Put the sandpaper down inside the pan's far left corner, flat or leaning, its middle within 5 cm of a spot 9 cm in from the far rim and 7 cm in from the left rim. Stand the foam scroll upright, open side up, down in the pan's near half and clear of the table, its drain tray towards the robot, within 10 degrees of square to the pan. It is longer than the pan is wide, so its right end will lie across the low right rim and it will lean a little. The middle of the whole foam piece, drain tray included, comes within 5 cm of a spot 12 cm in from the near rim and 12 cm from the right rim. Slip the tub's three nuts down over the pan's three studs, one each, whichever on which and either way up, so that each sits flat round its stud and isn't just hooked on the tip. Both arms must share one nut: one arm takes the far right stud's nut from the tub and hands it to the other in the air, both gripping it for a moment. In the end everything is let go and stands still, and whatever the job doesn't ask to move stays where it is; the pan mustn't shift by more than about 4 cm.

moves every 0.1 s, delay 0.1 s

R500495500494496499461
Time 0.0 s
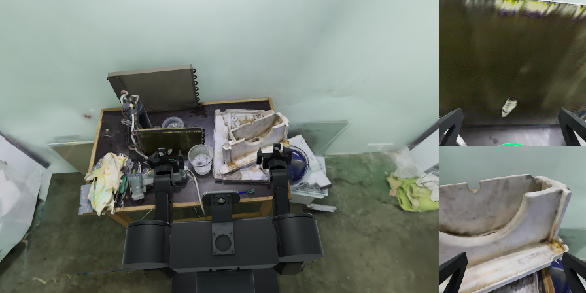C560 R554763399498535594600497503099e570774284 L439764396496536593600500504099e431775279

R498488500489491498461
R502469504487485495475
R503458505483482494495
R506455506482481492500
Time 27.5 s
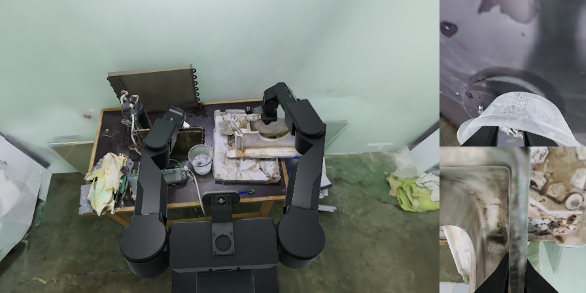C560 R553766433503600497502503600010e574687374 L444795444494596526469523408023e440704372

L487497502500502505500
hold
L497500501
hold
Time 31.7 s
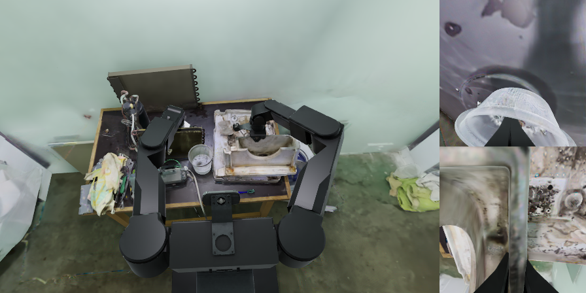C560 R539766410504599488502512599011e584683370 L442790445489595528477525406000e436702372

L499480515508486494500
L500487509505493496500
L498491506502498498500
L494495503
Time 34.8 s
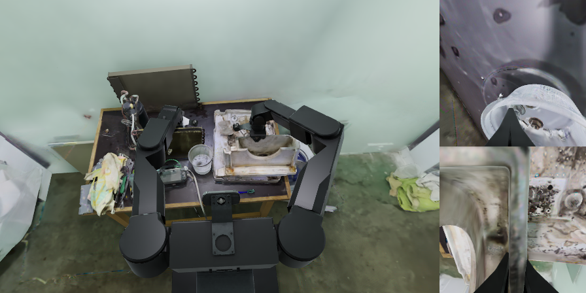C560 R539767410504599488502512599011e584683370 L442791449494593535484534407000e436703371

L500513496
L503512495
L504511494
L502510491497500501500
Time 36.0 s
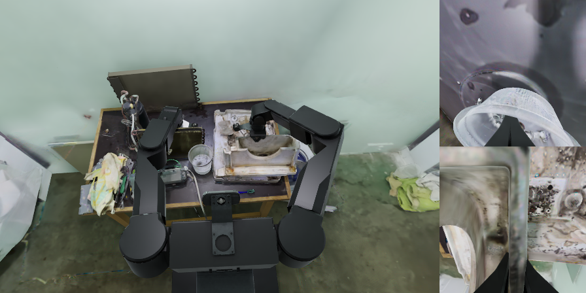C560 R539767410504599488502512599011e584683370 L442791443496597525486524404000e434702371

L493478493497500493500
L500493491497501495500
L504500495498502498500
L503502497
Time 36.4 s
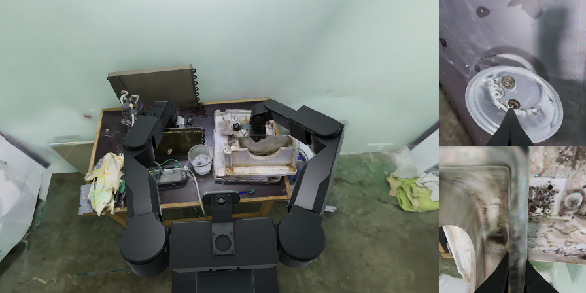C560 R539767410504599488502512599011e584683370 L440785441503598522488522403000e425698370

Le498503499
L502501499
L506503498
L500503498
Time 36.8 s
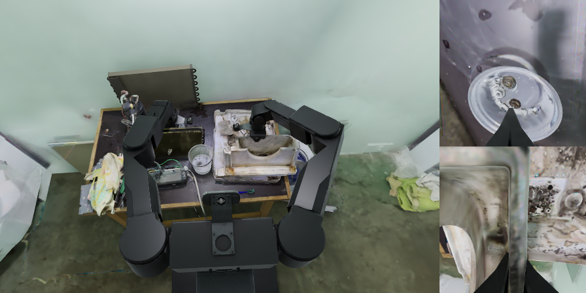C560 R539767410504599488502512599011e584683370 L440784442502597522487523403000e425698370

L500503498
L501503498
L501503498
L501503498
L501502499
hold
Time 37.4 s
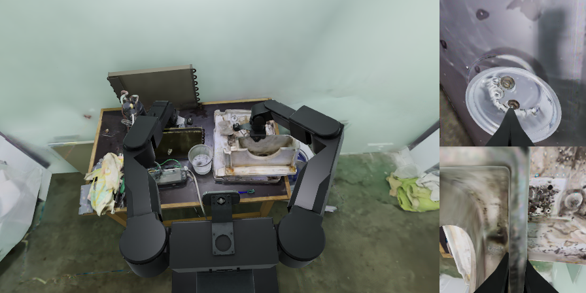C560 R539767410504599488502512599011e584683370 L440784441502598522487522403000e425698370

hold
hold
L490505503502503508524
L479509506504505515524
L480515504502504514518
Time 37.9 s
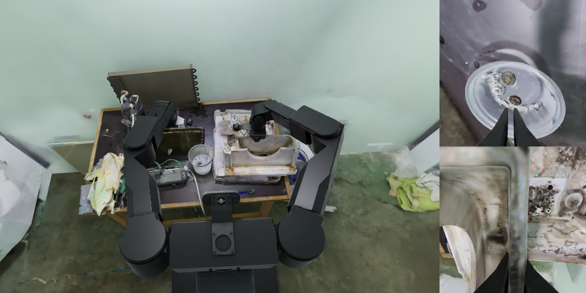C560 R539767410504599488502512599011e584683370 L436785443493597525481523405021e427699370

L483520502501503511500
L490521501501501507500
L494521499
L494515499
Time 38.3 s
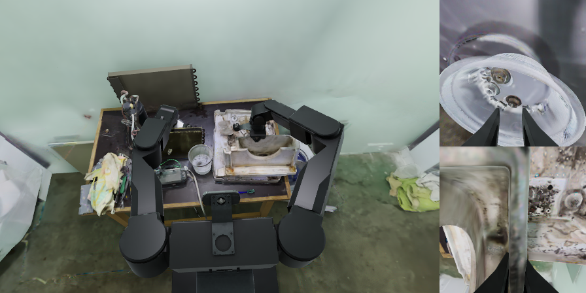C560 R539767410504599488502512599011e584683370 L434793443486595526475522406023e434703371

L493509500
L494503501
L494501501
L496501500
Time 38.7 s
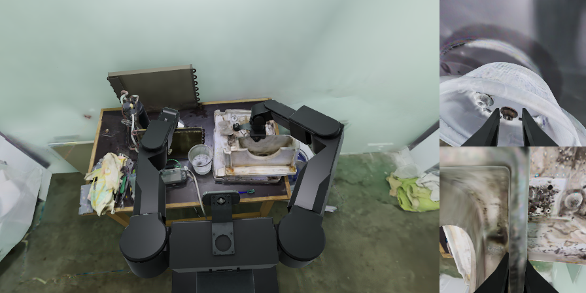C560 R539767410504599488502512599011e584683370 L433795443485595526476522406023e437705371

L496501500
L496501500
L497501500
L497501500
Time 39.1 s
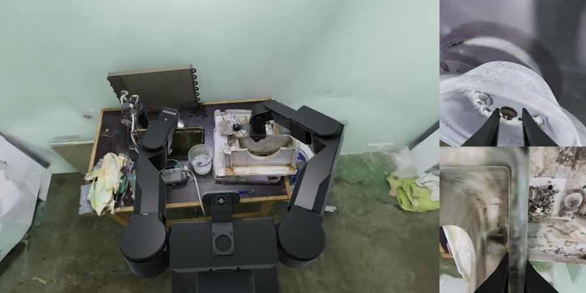C560 R539767410504599488502512599011e584683370 L433795444485595526476522405023e438705371

L498501499
L498501499
hold
hold
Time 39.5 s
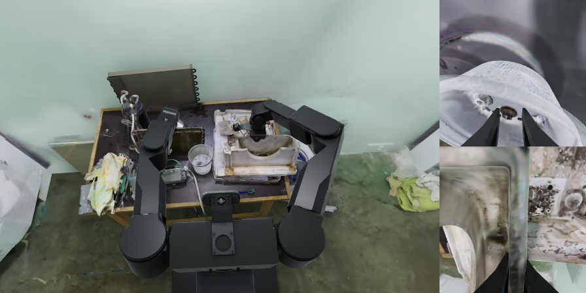C560 R539767410504599488502512599011e584683370 L432795444484595526476522405023e438705371

hold
L499500499499500500477
L500500499499500500477
L498500500500500501488
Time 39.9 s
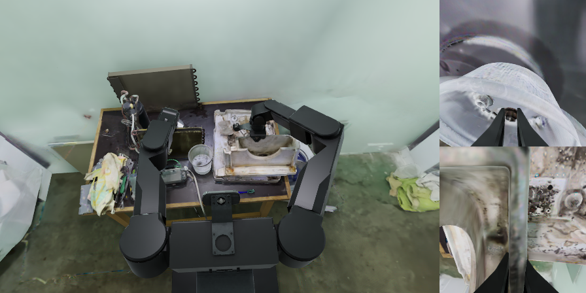C560 R539767410504599488502512599011e584683370 L432795444485595526476522405012e438705371

L500500501500500500489
L501500500500500500489
hold
L503500500
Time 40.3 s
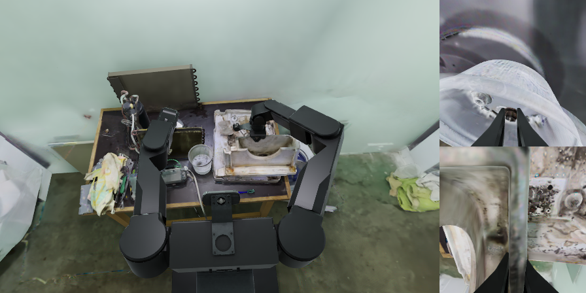C560 R539767410504599488502512599011e584683370 L431795444483595526476522405012e438705371

L502500500
L502500500
hold
hold
R500500500500500500524 L501497502
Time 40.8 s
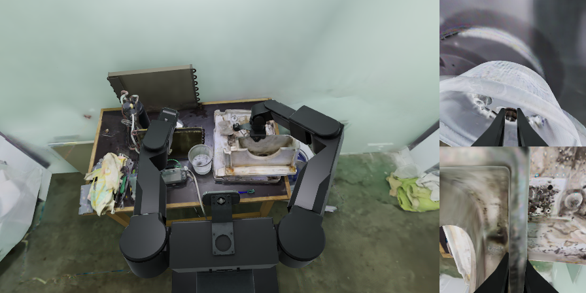C560 R539767410504599488502512599011e584683370 L431795444483595526476522405012e439705371

R501500500500500500524 L501493504
R500500500500500500520 L500481504
L500468504
R501486500 L502453507502501497490
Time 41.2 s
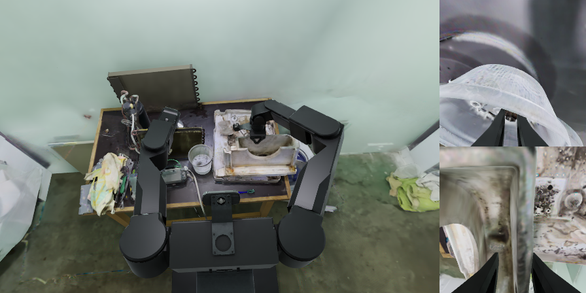C560 R539766410504599488502512599033e584682370 L434794441484596523475518405012e435702371

R500472500 L493440510503500499490
R498460503501502503500 L497433510503500499490
R498454505501504505500 L506431509503500498490
R498465510500513512500e510478492 L514435509503499491490
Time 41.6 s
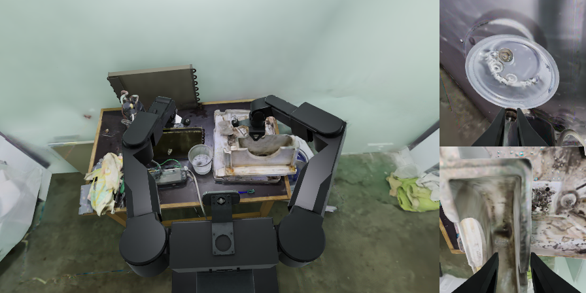C560 R537755410500599486505514599033e586677369 L434773442483596523476518405012e424692370

R493476516500521518500e513489492 L517439509502498484490
R495483520499525519500 L517449505500495476490
R495485522498528523500 L519455504498492469490
R495487522498528523500 L518460504498492468490
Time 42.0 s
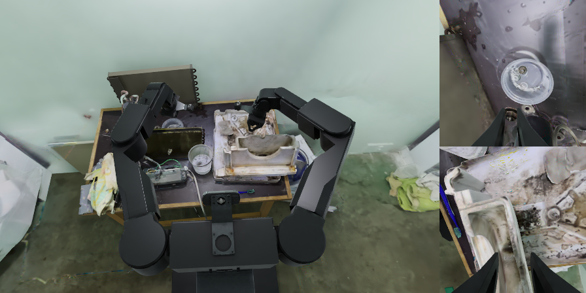C560 R530745418466593490532521592033e590675366 L448755442517596520486523404012e418685369

R495493518497527523500 L517460505498491468490
R492491517496526523500 L522463504498490468490
R491489516496525523500 L526469503497490468490
R487490513492521524500e513527492 L535480497496492467490
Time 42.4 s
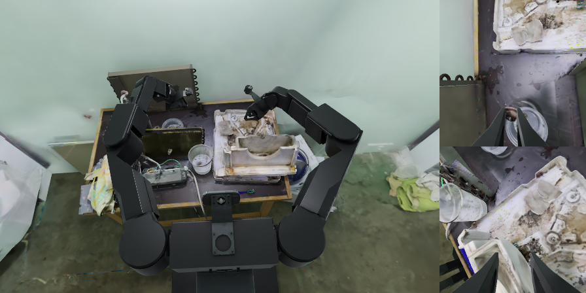C560 R526741428435576507556541572033e596681363 L463738443559578522507522403012e413688366

R485491510488516524500e508534495 L542488494495493468490
R485493513483513526500 L547488491496495469490
R489491518480510526500 L551483492496495469490
R486492521480508525500 L547485491497497474490
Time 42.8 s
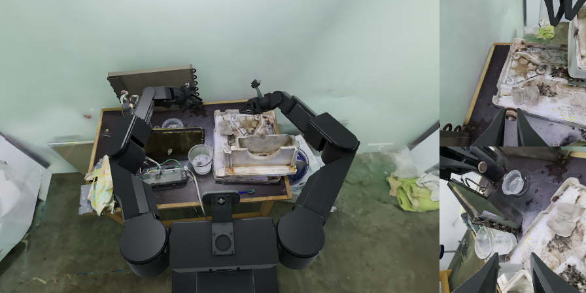C560 R520736432413549505546575547033e596695362 L482733442586544527526508404012e411701364

R484493520478507526500e477563502 L544488492498498478490e511534496
R485493519477508529500 L536489493499499484490e512526498
R486491520478508529500 L526489494500500489490
R488489518482507524500 L511491498501500495490
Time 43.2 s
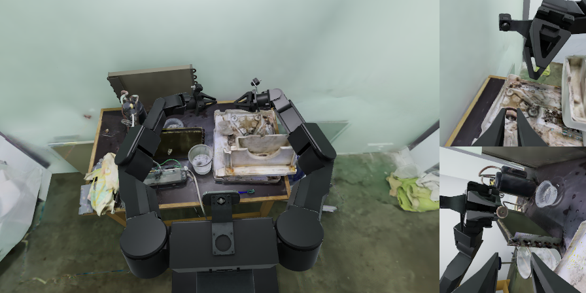C560 R513733438402518501518597515033e587713364 L496731440593524528529500404012e413711363

R489489516485506521500 L503492501
R487496507491503511500 L502496501
R484500503497502505500 L502497501
R485500498e487515498 L502497501
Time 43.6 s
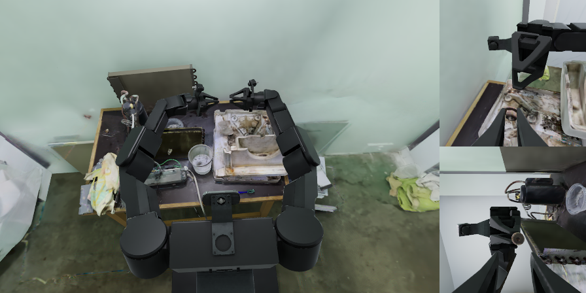C560 R507730442400501506501600500033e579722364 L496730440593522529529501404012e414712363

R485500497e486517497 L502497501
R488494497500499505500 L501498501
R493496497 L501498501
R499496498 L500498501
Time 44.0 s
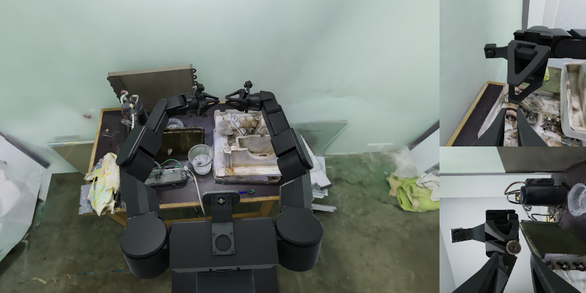C560 R504731442400500506500600499033e575725363 L497730440593522529529501404012e414712363

R500497498 L499498501
R500497498
R500497499
R500498499
hold
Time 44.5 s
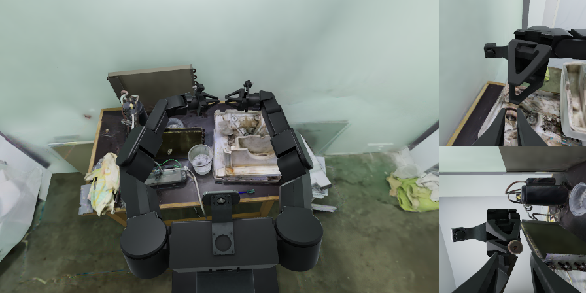C560 R503731441400500506500600500033e575725363 L497729440593522529529501404012e414712363

hold
hold
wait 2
R495501500500500500511
R490502499500500500511
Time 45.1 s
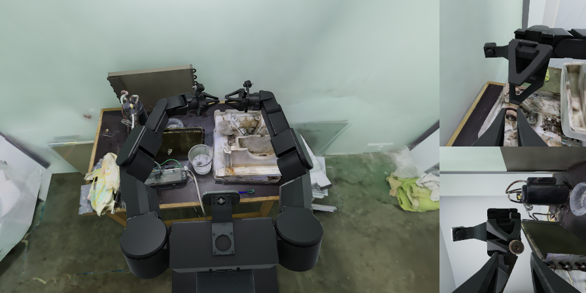C560 R503730441400500506500600500037e575726363 L497729440593522529529500404012e414712363

R487502499500500500507
R482503498e483513499
R482503497e481515498
R484497497499499504500
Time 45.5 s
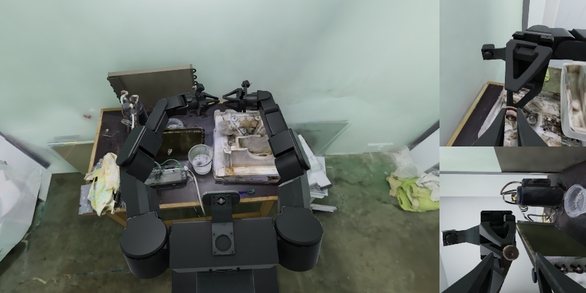C560 R499731441400500506500600500043e573727363 L497729440593522529529500404012e414712363

R492500498
R496500500
R498500500e495505499
R498500500e495505499
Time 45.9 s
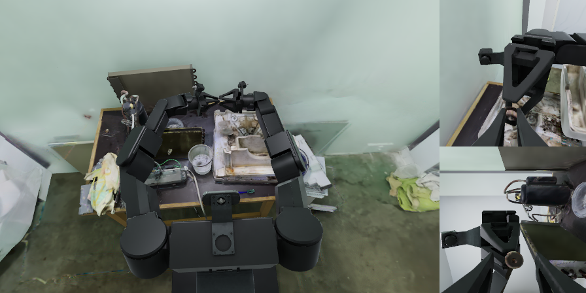C560 R498732441400503506503600501043e570729363 L497729440593522529529500404012e414712363

R496497500499500503500
R495501498
R496502498
R497502499
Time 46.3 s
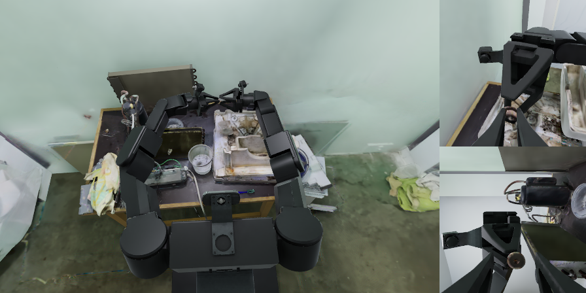C560 R497731441400501506501600500043e569730363 L497729440593522529529500404012e414712363

R498501499
hold
hold
hold
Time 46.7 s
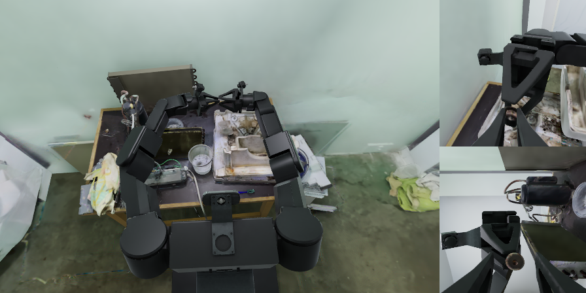C560 R497731441400500505500600500043e569730363 L497729440593522529529500404012e414712363

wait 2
R500500500500500500460
R500500500500500500460
R500500500500500500472
R500500500501500500482
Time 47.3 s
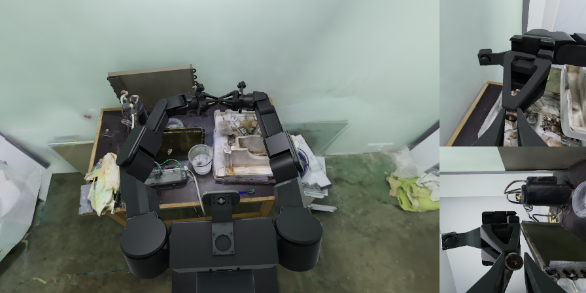C560 R497731441400500506500600499019e569730363 L496729440593522529529500404012e414712363

R500500500501500500482
R500500500500500500482
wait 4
L500501500500500500514
L500501500500500500513
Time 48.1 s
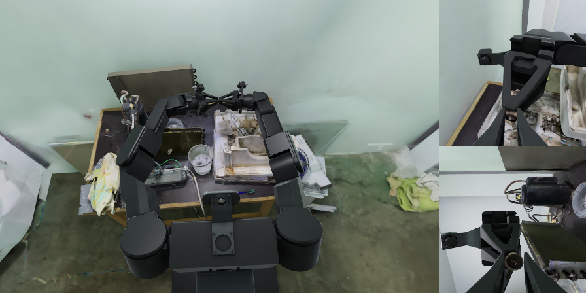C560 R497731441400500506500600500019e569731363 L496729440593522529529500404013e414712363

L500500500500500500511
hold
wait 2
L487501500500500502500
L473502499500501503500
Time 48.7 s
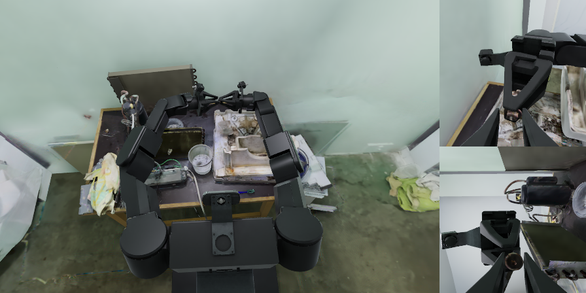C560 R497731441400500506500600500019e569731363 L496729439593522528529500404023e413711363

R511502501501500499490 L452508504501501514500
R522505501501500497490 L437512511502501526500
R530512501501503487490 L432511517503502533500
R537519500502505476490 L435510517503502535500
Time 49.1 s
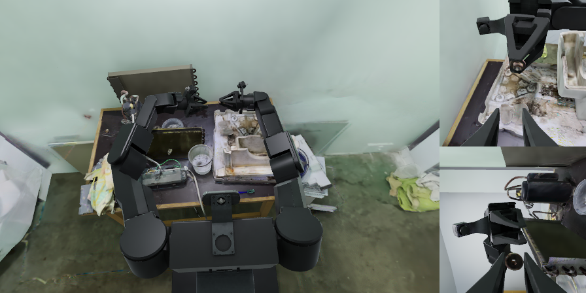C560 R500734440400507505507600499019e572730362 L478735439584550521519509402023e409702363

R535517495506503470490 L439517514502502535500
R526515493507502468490 L443522509502503535500
R521513492507501467490 L452528506501503535500
R521510492508500467490 L464529503501505534500
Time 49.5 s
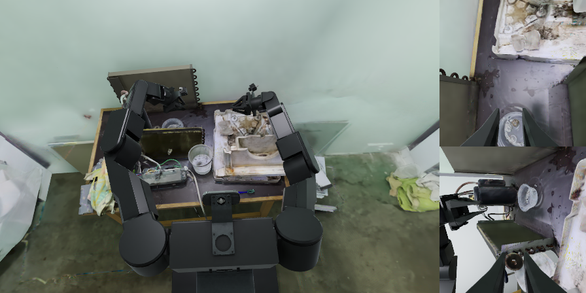C560 R512746438414549510550587503019e583725360 L451745442547586520508518402023e411689366

R524506494508501467490 L475533500501507534500
R525508495508502466490 L477535499501508535500
R522510494508501467490 L478541496500507530500
R521510493507500467490 L485545493498506524500
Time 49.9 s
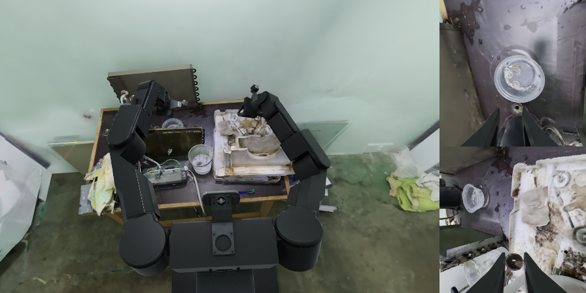C560 R522754435447583519585553507019e588718361 L437759442503598518491518402023e418688368

R522514493506500468490 L493552487496504514500
R523517494506501470490 L500556483495502504500
R523529494504501476490 L498544486496500501500
R521538494503500481490 L496530490
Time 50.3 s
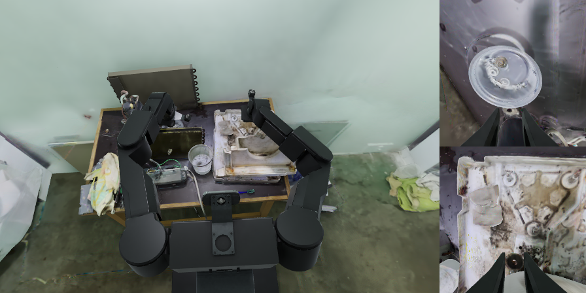C560 R529763433484595526599514509019e587714363 L435777437492599513486512402023e422694370

R519538497502501487490 L501518496
R513540495499501491490 L503514498
R510535499499502494490 L502511498
R502527502 L503507497
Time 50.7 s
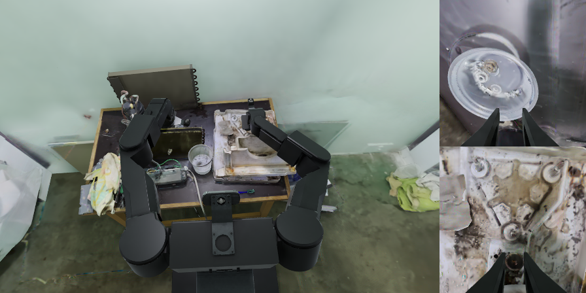C560 R534776432497596529600501508019e586717363 L434781437492599514486512402023e423697369

R499519503 L503505498
R502516502 L503504498
R505510501 L503504498
R505506501 L503504498
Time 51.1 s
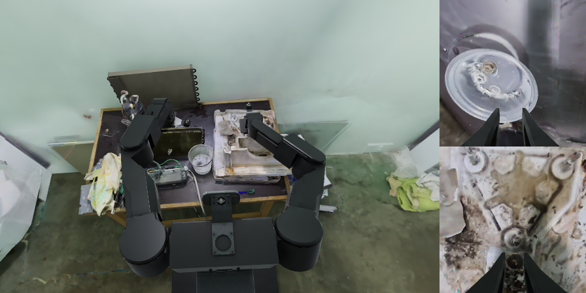C560 R533781432497596529600500508019e583720363 L434782437491599514486512402023e423697370

R504503502 L504504498
R504502502 L502503499
R503502501
R503501501
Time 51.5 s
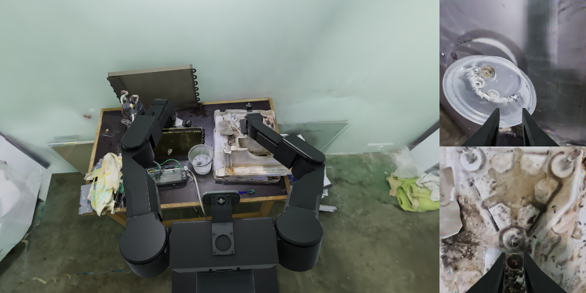C560 R533782432497596529600500508019e583720363 L435783436491599513486512402023e424698370

R503502501
R502501500
R501501500
hold
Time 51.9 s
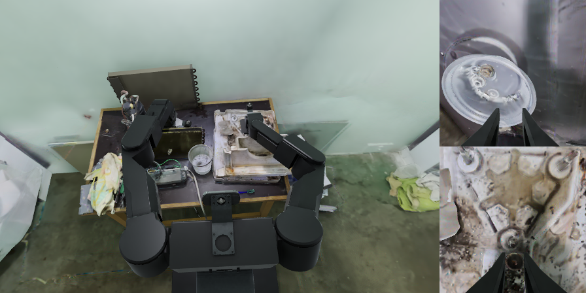C560 R534782433498596529600500508019e583720363 L435783436491599513486512402023e424698370

hold
R500504500 L500509498499498500477
R500506500 L500518496498496500477
R500508499 L501523494498497501490
R499508499 L501521494
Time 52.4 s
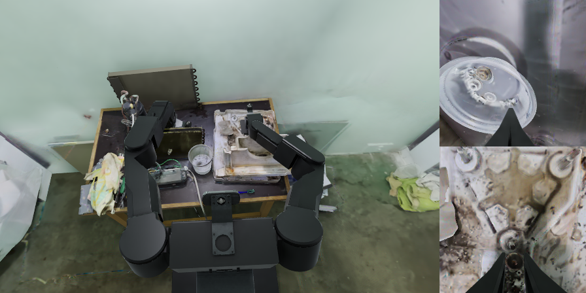C560 R534784433498596529600500508019e583721363 L435788435490599512489510401000e426700370

R499506500 L500510495
R499505500 L499503495
R500503500 L502499494
R500501500 L500499492
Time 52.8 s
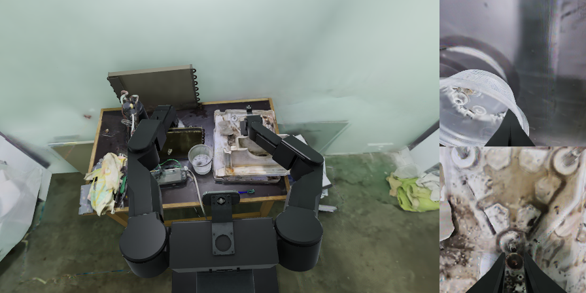C560 R533786433498596529600500508019e582722363 L437791433489599511488510401000e427703370

L495500494
L495500497
L497498499
L498498500
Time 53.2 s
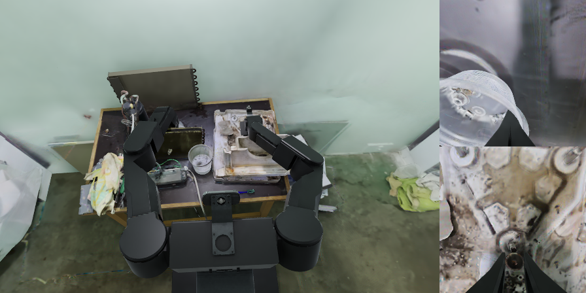C560 R534786432498596529600500508019e582722362 L436791432489599511489510401000e423704369

L498498500
L496498500
L496498500
L497499500
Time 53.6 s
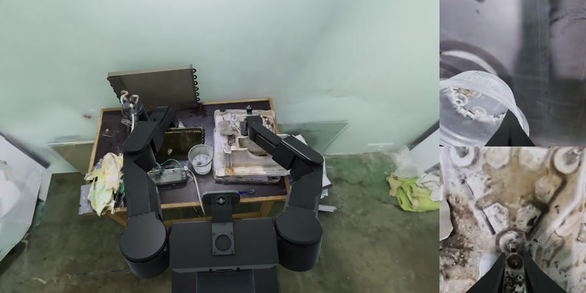C560 R534786432498596529600500508019e582722362 L436791432489599511489510401000e423704368

hold
hold
hold
hold
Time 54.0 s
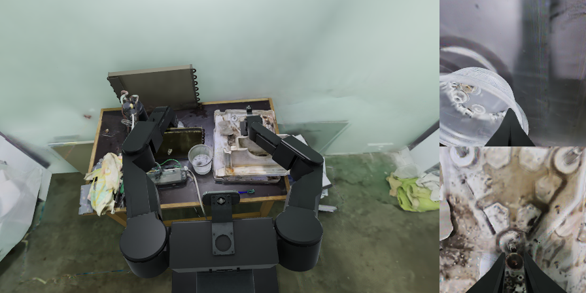C560 R533786432498596529600500508019e582722363 L436791432490599511489510401000e422704368

hold
R499501501 L501497513506500500500
R497502502 L503494527513500500500
R498503501 L504496533516500500500
R499503500 L509500535516501499500
R501504499 L508507527512501500500
